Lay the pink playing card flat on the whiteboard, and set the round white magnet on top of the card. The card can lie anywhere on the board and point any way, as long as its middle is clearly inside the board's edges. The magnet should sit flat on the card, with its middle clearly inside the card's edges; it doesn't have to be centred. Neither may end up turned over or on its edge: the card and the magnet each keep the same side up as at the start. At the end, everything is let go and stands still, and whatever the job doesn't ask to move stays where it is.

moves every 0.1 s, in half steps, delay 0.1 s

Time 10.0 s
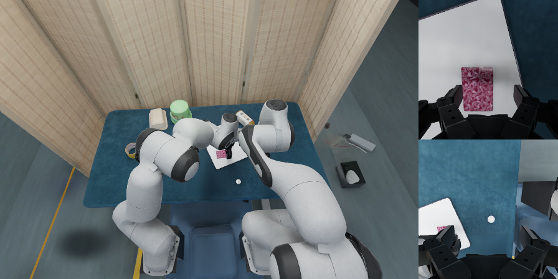C557 R555723370501600498505498400085e558637253 L521781406501600500511500401068e463648330

L501494494
L499508502
L501504503
L503500504
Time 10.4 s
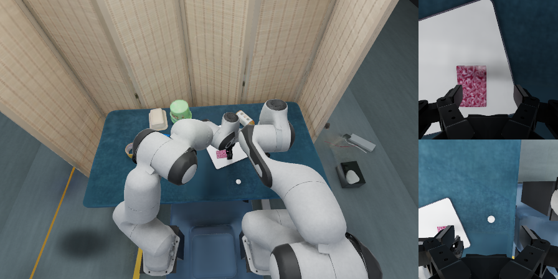C557 R555723370501600498505498400085e558637253 L521777403500600500511500401068e462645328

hold
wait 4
L510504490499500497500e501500498
L536510460497502489500e504498493
L563516423495504477500e505492482
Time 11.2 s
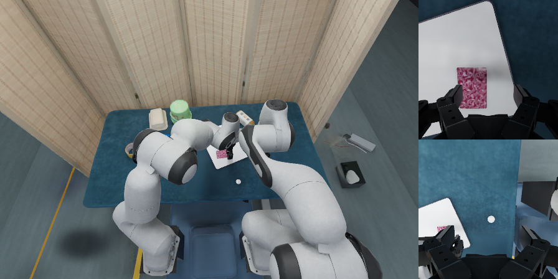C557 R555723370501600498505498400085e558637253 L523778402502600500511499401068e462645327

L574520394496504470500e505488473
L561518385498502470500e502484467
L541516388503500474500e502484467
L516516399504496480500e500484466
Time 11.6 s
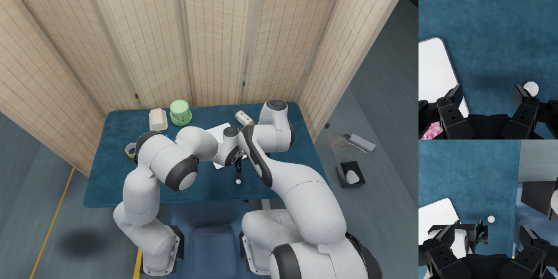C557 R555723370501600498505498400085e558637253 L537782381521598497508495400068e464644323

L495514417508494486500e501486469
L484510441508496493500e500488475
L484506466506498497500e500492484
L492500489e497496494
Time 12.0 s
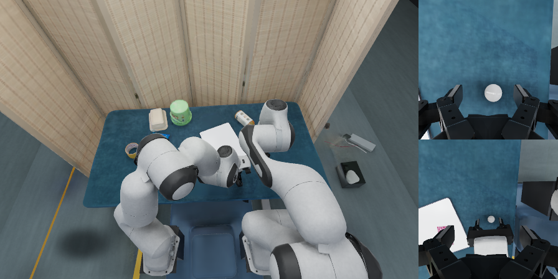C557 R555723370501600498505498400085e558637253 L536785366529596502511499401068e464641318

L497496501
hold
hold
hold
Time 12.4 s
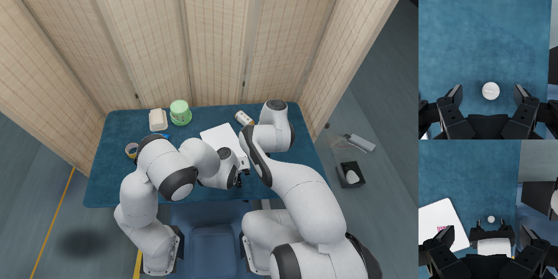C557 R555723370501600498505498400085e558637253 L536785365530595503511500401068e464641317

hold
hold
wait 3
L496512495499500502478
L491524491499500502478
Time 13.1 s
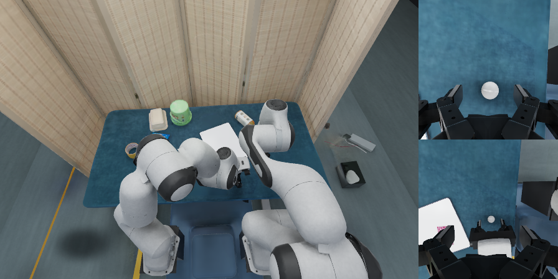C557 R555723370501600498505498400085e558637253 L536785365530595503511500401068e464641317

L492528493500500500481
L500522500503500499491
L503512504
L504508502
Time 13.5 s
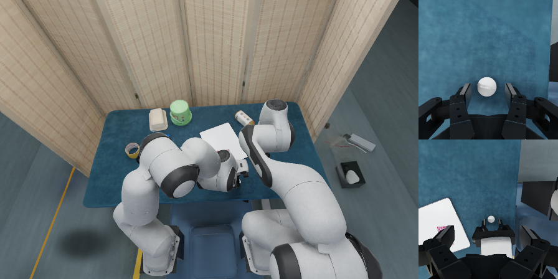C557 R555723370501600498505498400085e558637253 L534789363529596503511499401046e465643320

L502506501500500500472
L502504501500500500472
L503502504500500500476
L501502503500500500485
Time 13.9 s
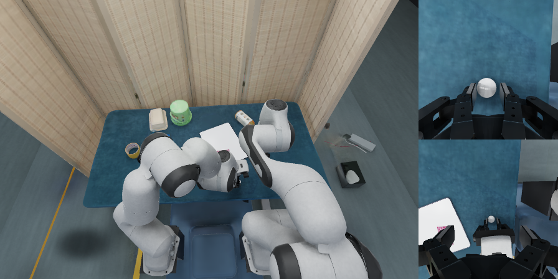C557 R555723370501600498505498400085e558637253 L534790364529596503511500401028e466643320

L500492500500500500495
L498480499
L493460512
L489446528
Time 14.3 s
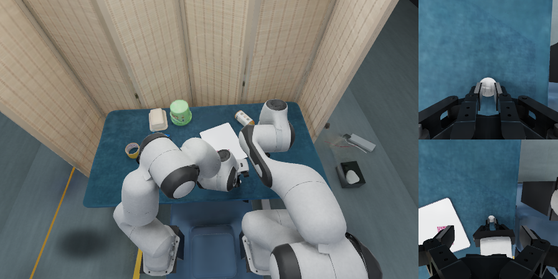C557 R555723370501600498505498400085e558637253 L534787364529596503511500401017e464642319

L483444539
L483448536
L492468518
L498488504
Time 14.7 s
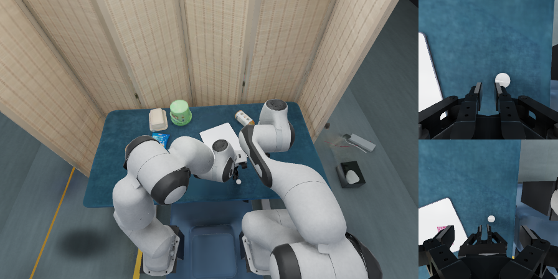C557 R555723370501600498505498400085e558637253 L531777371529596503511500401017e459637313

L502504496
hold
L503498504
L503498504
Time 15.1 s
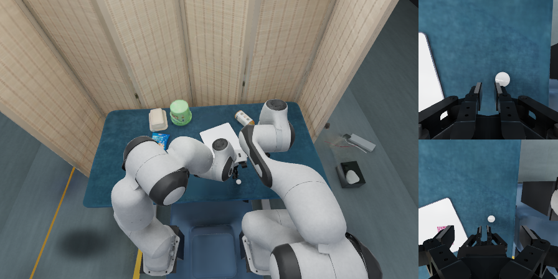C557 R555723370501600498505498400085e558637253 L531776371529596502511499401017e458637313

hold
hold
hold
hold
L506518489500500509528
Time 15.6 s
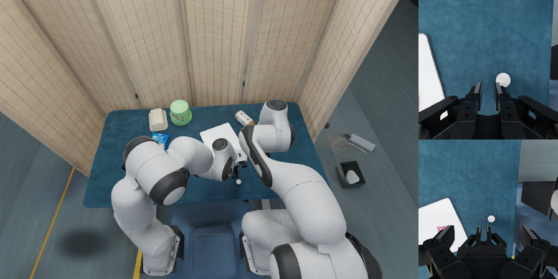C557 R555723370501600498505498400085e558637253 L532776371529596503511500401017e459637313

L511532481498500517528
L515536476497500519525
L509516491500500509516
L500510496501500507507
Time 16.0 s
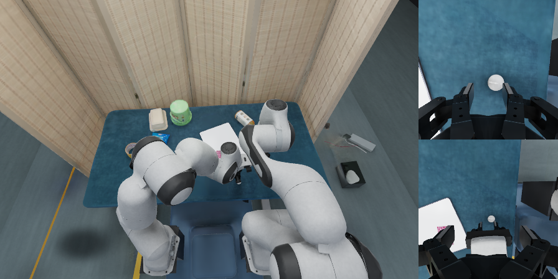C557 R555723370501600498505498400085e558637253 L534782367520598502511499401042e463639314

L500512491500500509500
L505516487499500511500
L507512492499500506500
L502510496499500506500
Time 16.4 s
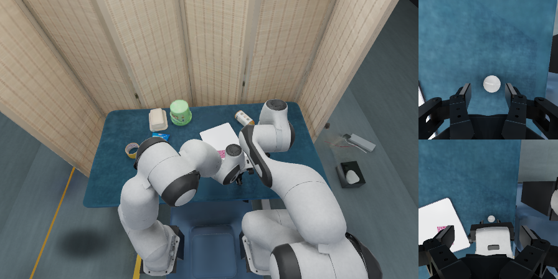C557 R555723370501600498505498400085e558637253 L535784365515599501511500401046e466640314

L501512494499500506500
L505512491498500508500
L504510493
hold
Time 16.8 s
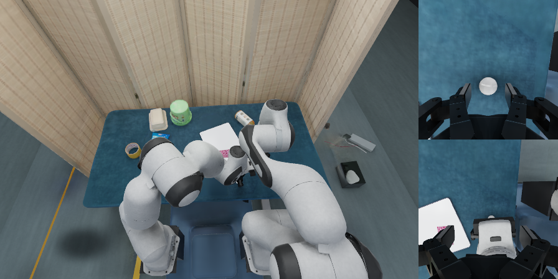C557 R555723370501600498505498400085e558637253 L535787364511599501511500401046e468642314

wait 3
L500504500
L500510500
L500514500
L502514501
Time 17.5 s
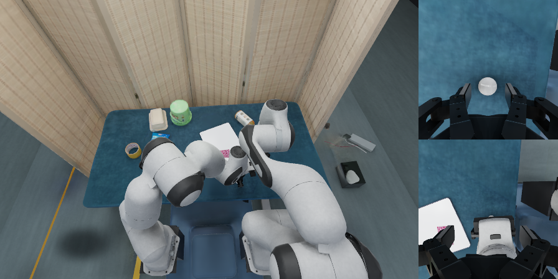C557 R555723370501600498505498400085e558637253 L535788364510600500511499401046e469642314

L502514501
L502512501
L504510502
L504506500
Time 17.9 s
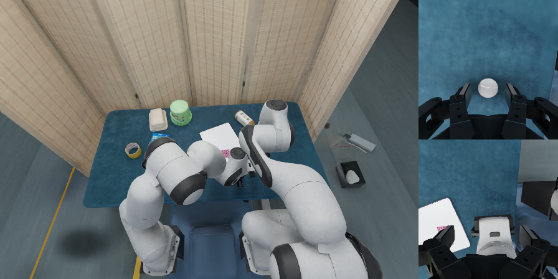C557 R555723370501600498505498400085e558637253 L535791364510600500511499401046e471644315

L503506499
L502508501
L502510501
L502508501
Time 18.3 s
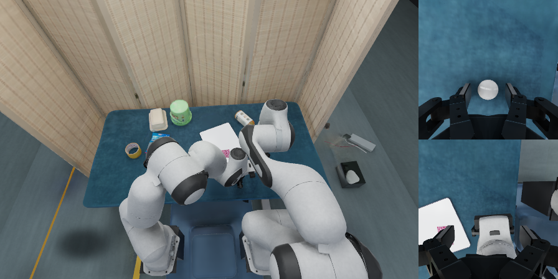C557 R555723370501600498505498400085e558637253 L535792364510600500511499401046e472644316

L500500500
hold
hold
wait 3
L502496501
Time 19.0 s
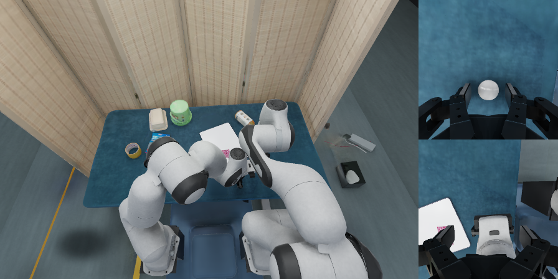C557 R555723370501600498505498400085e558637253 L535792364510599500511499401046e472645316

L504492500
L503492499500500500472
L501496498499500502472
L499500497499500502475
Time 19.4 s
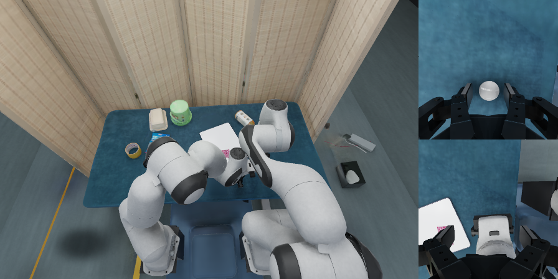C557 R555723370501600498505498400085e558637253 L536791364510599500511499401038e471644316

L500498500502500501485
L502486501502500501491
L500474500500500500491
L493456512499500502491
